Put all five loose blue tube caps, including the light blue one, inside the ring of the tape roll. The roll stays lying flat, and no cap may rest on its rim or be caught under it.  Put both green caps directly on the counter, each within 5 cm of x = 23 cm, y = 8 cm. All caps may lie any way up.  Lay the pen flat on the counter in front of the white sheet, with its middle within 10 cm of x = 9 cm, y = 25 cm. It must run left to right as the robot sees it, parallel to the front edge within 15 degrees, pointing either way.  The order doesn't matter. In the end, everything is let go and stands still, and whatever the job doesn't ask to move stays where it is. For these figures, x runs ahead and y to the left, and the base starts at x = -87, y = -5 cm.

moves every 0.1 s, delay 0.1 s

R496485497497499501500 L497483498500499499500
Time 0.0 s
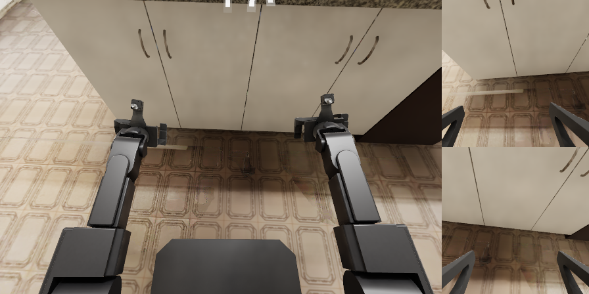C559 R575626352511552585599483498099e580605234 L439631350493554584599515498099e430605232

R492469495495498501500 L493467495499498499500
R486444497497497502500 L490443497502498498500
R484435497496497502500 L487434495503497498500
R484426500498496502500 L483429495504497500500
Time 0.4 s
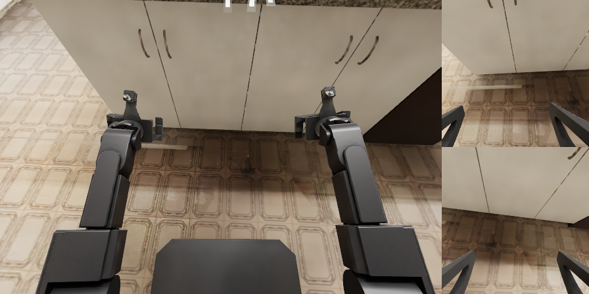C559 R571617347508566574599486502099e580605237 L436618346492560580599513501099e429605233

R483426499498496502500 L486427496504497499500
R485429497497496501500 L486425498504497499500
R483431497497495501500 L487426497505497498500
R484431497497496501500 L486428496504497499500
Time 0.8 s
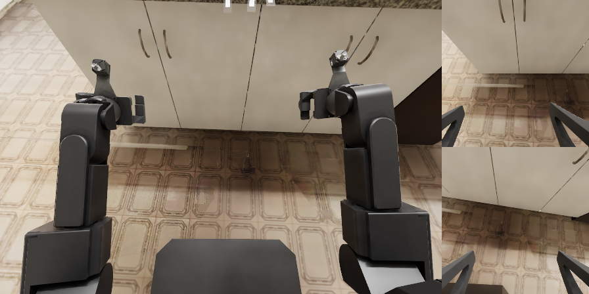C559 R564594343502576565599490508099e589595251 L432594343490562578599510505099e425603239

R483432496496496501500 L486429494503497499500
R499435492494494489500e630325586 L486427495504496499500
R495437487491495492500e575328573 L486429495505496499500
R489437483489495494500e533348554 L488430495504498498500e400426528
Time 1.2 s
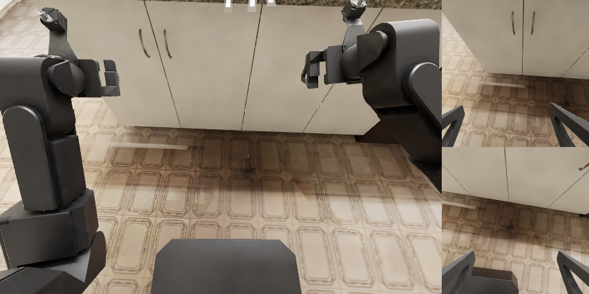C559 R556572342494583555599499512099e616557274 L427570341488563577599507510099e412591250

R492434485491495494500e511372533 L486432493503497499500e354367522
R493434491495496495500 L479434487498498509500e363337517
R487443490494496498500 L484432485498498507500e413346514
R484445490493496499500 L485432486500497506500
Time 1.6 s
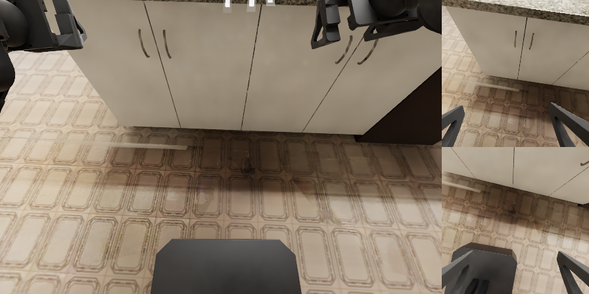C559 R552548336495592540598498518099e620512287 L420543338486562577599501517099e380553259

R483440495494496499500 L494441490500500501500
R483442497494497499500 L493445492500499500500
R487446499495499499500 L488445491500497500500e492432487
R489456500496499499500 L486454493501496501500
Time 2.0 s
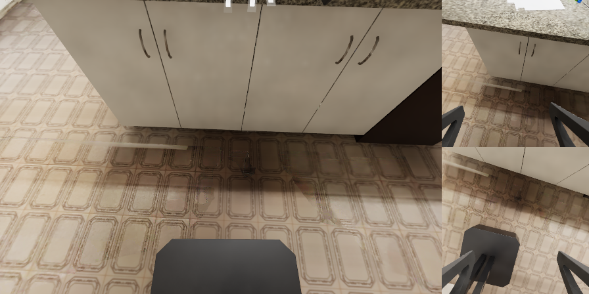C559 R545527331493596527597500524099e615488285 L419520335488564576599500516099e371519259

R491464501497499500500 L486464496501496501500
R495480502 L491487499498497500500
R499490505e495488496 L492494500
R499498503 L494501501
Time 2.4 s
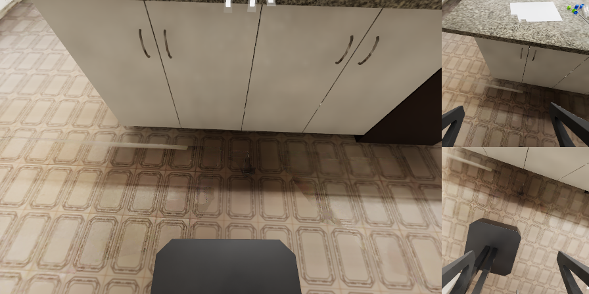C559 R544519330493597523597501525099e611477283 L418511333486563576598501518099e370507256

R499496502 L494502501
R498495502 L494500501
R498495502 L494501501
R498496501 L496500500
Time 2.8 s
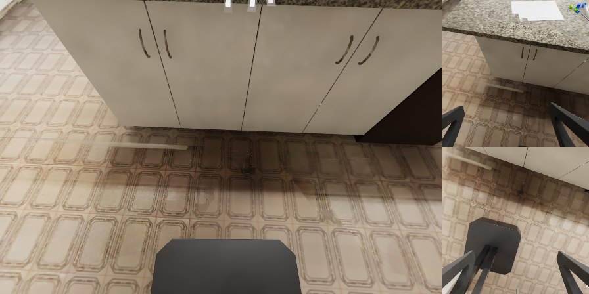C559 R544519331494597523597501524099e611476282 L417512333485564575598501519099e370506256

R498497501 L498500500
hold
hold
hold
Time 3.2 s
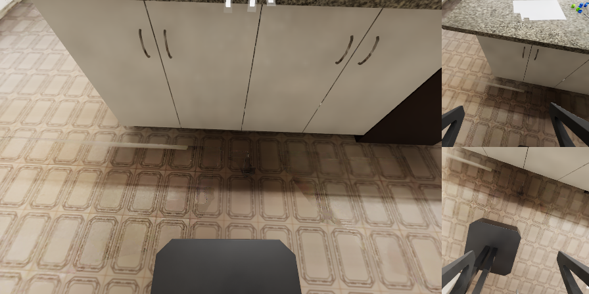C559 R543518331493597524597500525099e611476283 L416512334485564575598501519099e370506256

hold
B505500499
B510501499
B515501500
B519501500
B520502500
B521502500
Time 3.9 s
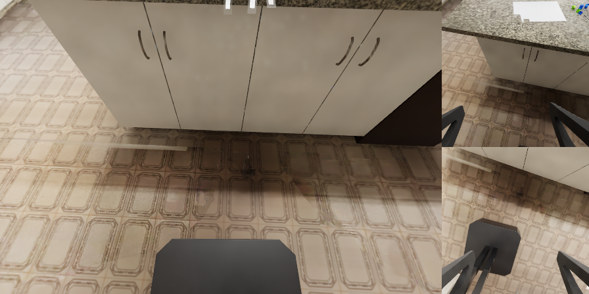C560 R542521334494597524597500524099e610478284 L415514337485564575598501519099e369509259

B521503499
B520503500
B520503500
B520503499
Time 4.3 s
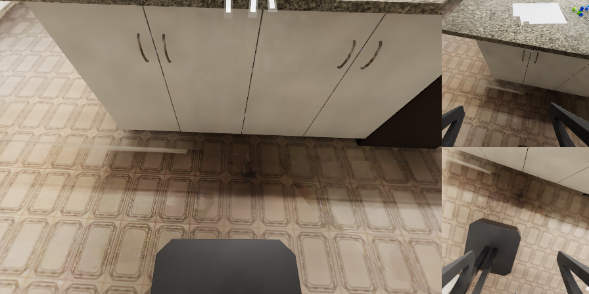C560 R540516330494597524597500524099e608473281 L413509333485564575598501519099e367504255

B520503499
B521503500
B521503500
B521502500
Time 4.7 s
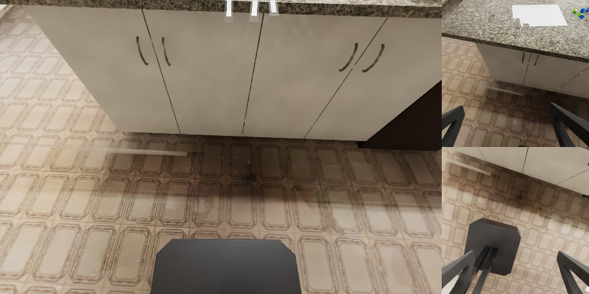C561 R543517335493597524597500525099e611474286 L416510337485564575598501519099e370505259

B521502500
B520502500
B520503500
B520503500
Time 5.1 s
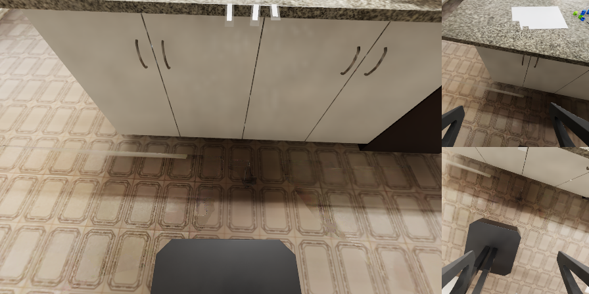C559 R544521333493597524597500525099e612478284 L417514335484564575598501520099e371508257

B520503500
B520503499
B520503499
B520503500
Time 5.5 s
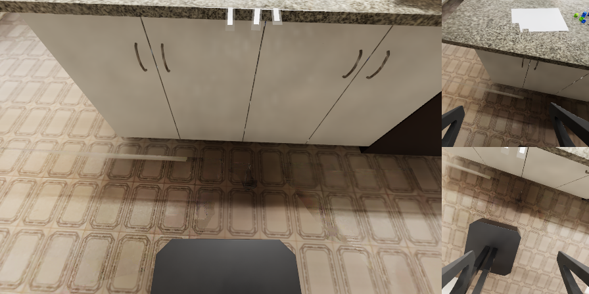C560 R545521331493597524597500525099e613479282 L418514333484564575598501520099e372509255

B520503500
B521503500
B521503500
B521503500
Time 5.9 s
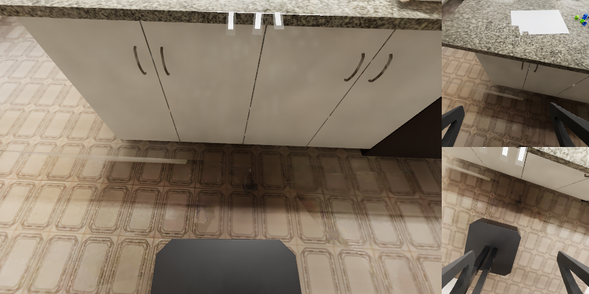C560 R543520333493597524597500525099e611478285 L416514336485564575598501519099e370508258

B521503500
B520502500
B520502500
B520502500
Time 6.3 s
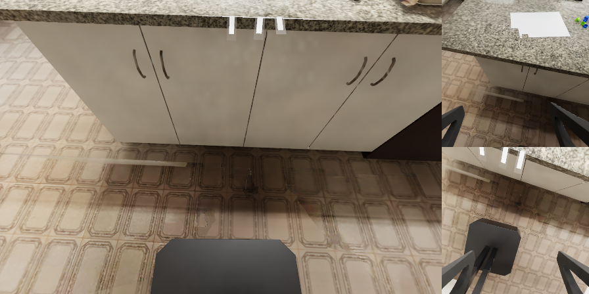C560 R544519331493597524597500525099e612476283 L417512334485564575598501519099e371507256

B520503500
B520503500
B520503500
B520503500
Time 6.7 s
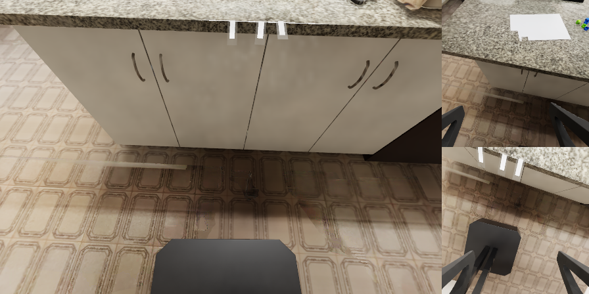C560 R543519333493597524597500525099e610477284 L416512335485564575598501519099e370507257

B520503499
B520503499
B521503500
B521503500
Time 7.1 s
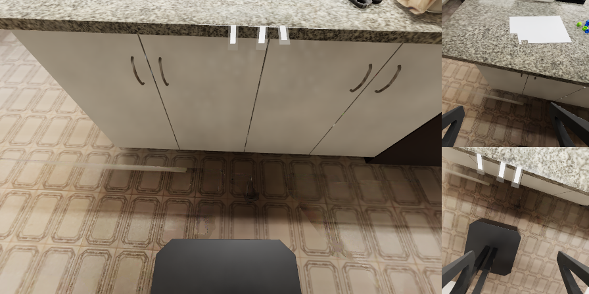C560 R544519332494597524597500524099e611477283 L416513335485564575598501519099e370507258

B521503500
B521503500
B520503500
B520503500
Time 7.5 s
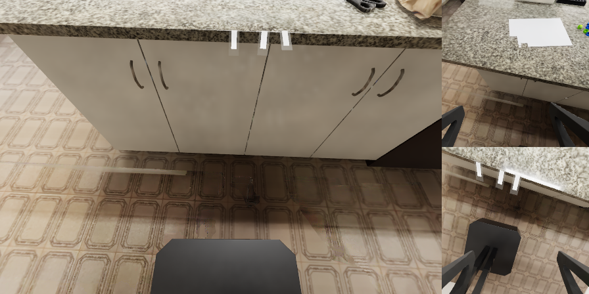C560 R543516332493597524597500525099e611473284 L416509335484564575598501520099e371504257

B520502500
B520502500
B520502500
B520503499
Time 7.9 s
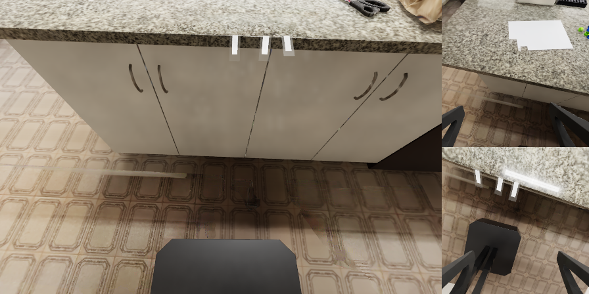C560 R545521329493597524597500525099e613479280 L418514331484564575598501520099e372509253

B520503499
B520503500
B521503500
B521503500
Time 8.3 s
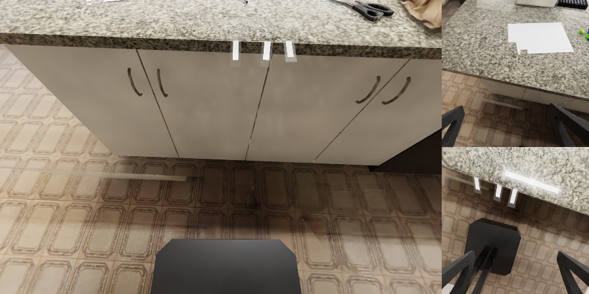C560 R544518331493597524597500525099e612476283 L417512334485564575598501519099e371506256

B521503500
B520503500
B520503500
B520503500
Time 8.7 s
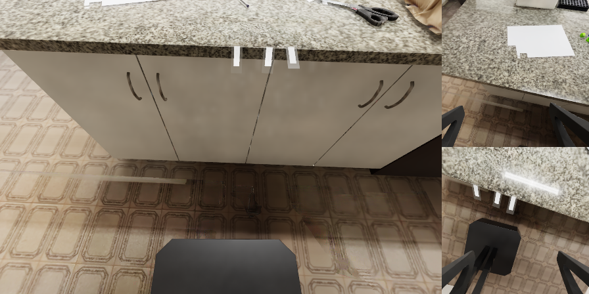C560 R544521332493597524597500525099e612478284 L417514334484564575598501520099e371509256

B520503500
B520503500
B521503499
B521502500
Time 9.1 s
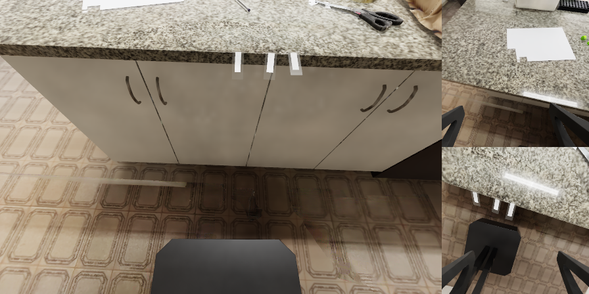C560 R545520330493597524597500525099e612477282 L418513333485564575598501519099e372508255

B521502500
B520502500
B520503500
B520503499
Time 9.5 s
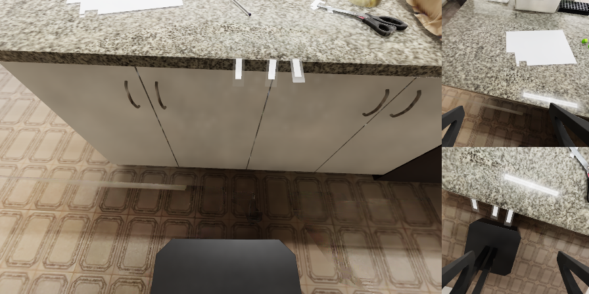C560 R546522333494597524597500524099e613479284 L419515336485564575598501519099e372510259

B520503500
B520503500
B520503500
B520503500
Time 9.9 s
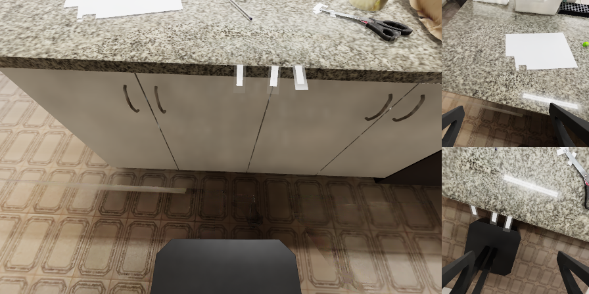C560 R544518332493597524597500525099e612476283 L417512334485564575598501519099e371506256

B521503500
B521503500
B521503500
B521503499
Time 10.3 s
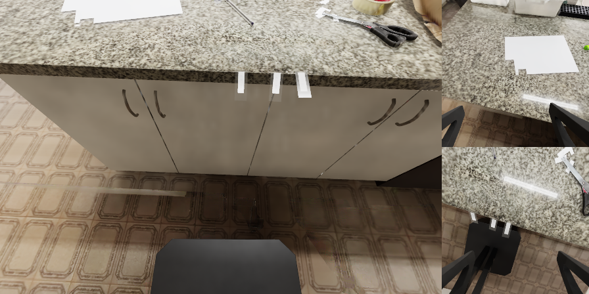C560 R546516336493597524597500525099e614474288 L419509338484564575598501520099e374504259

B520503500
B520503500
B520502499
B520502500
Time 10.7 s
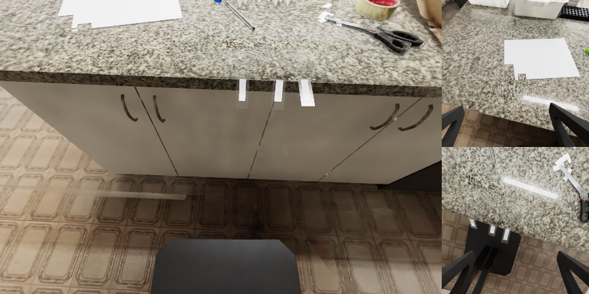C560 R543519334493597524597500525099e611477285 L416513336484564575598501520099e370507258

B520502500
B520503500
B520503500
B520503500
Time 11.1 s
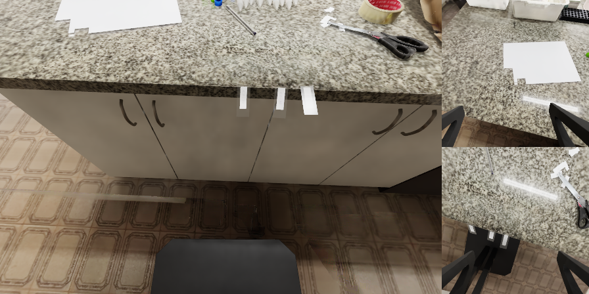C560 R544518332493597524597500525099e612476283 L417512334485564575598501520099e371506256

B521503500
B521503499
B521503499
B521503500
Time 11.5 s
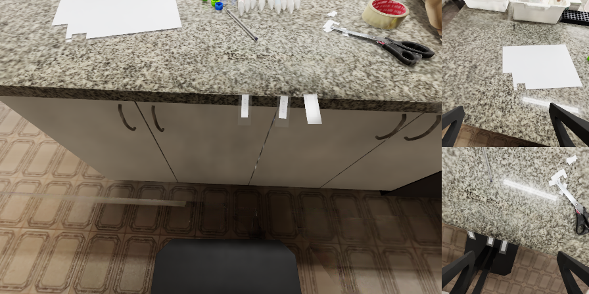C560 R544520331493597524597500525099e612477283 L417513333484564575598501520099e372507255

B520503500
B520503500
B520503500
B520503500
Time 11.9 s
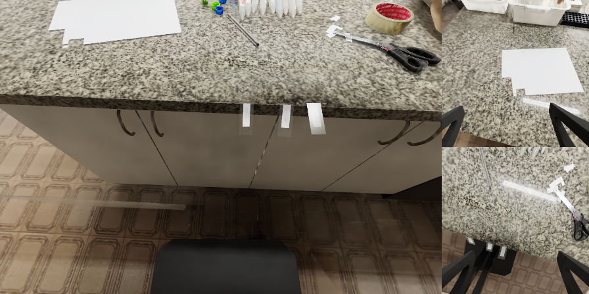C560 R546520333493597524597500525099e613477284 L418513335485564575598501520099e373508257

B520502500
B520502500
B520502500
B520503500
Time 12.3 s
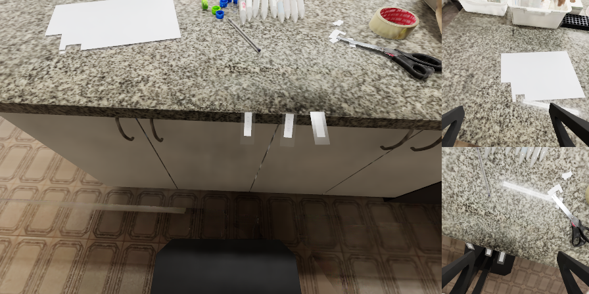C560 R546521329493597524597500525099e613478280 L419514331484564575598501520099e373509253

B521503500
B521503500
B521503500
B520503500
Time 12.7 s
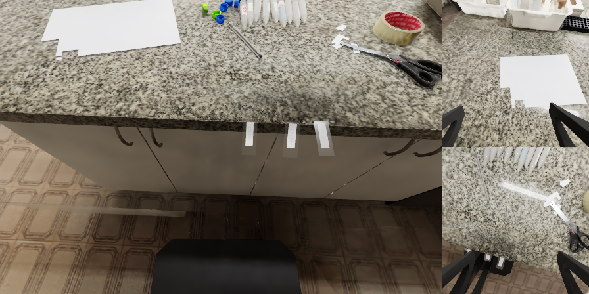C559 R545518332494597524597500524099e612476282 L418511335485564575598501519099e372506257

B520503499
B520503499
B520503500
B520503500
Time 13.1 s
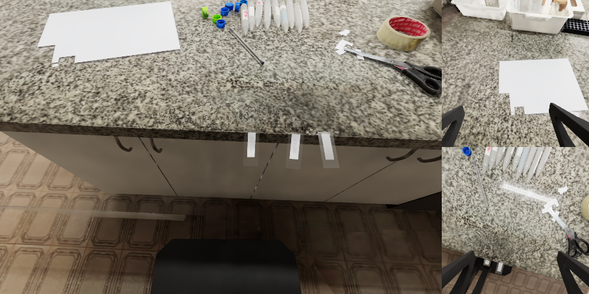C561 R545522330493597524597500525099e612479281 L417515333485564575598501519099e371510255

B520503500
B520503500
B521502500
B521502500
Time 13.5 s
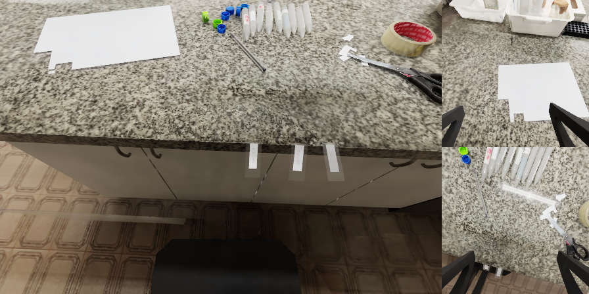C560 R543519333493597524597500525099e611476285 L416512336484564575598501520099e370507258

B521502500
B520503500
B520503500
B520503499
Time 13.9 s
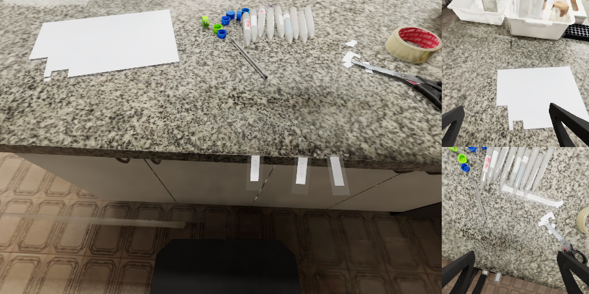C560 R546522331493597524597500526099e614480283 L419516333484564575598501520099e373510254

B520503500
B520503500
B520503499
B520503500
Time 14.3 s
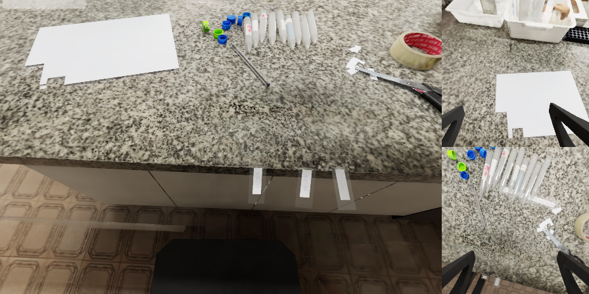C560 R545519330493597524597500525099e613477282 L418512332484564575598501520099e372507254

B521503500
B521503500
B521503500
B520503500
